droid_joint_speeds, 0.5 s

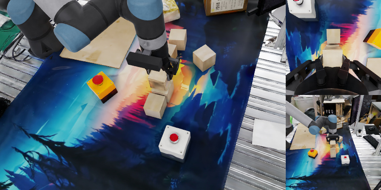R joints -198 -70 103 -123 -90 68, 585 -45 123, 0 0 -100, -100 -7 0, 54. Camera 853 -436 770, -37 39 -84, 88 45 -18

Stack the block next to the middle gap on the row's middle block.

[0.00, 0.03, 0.03, -0.07, 0.00, 0.00, 0.75]
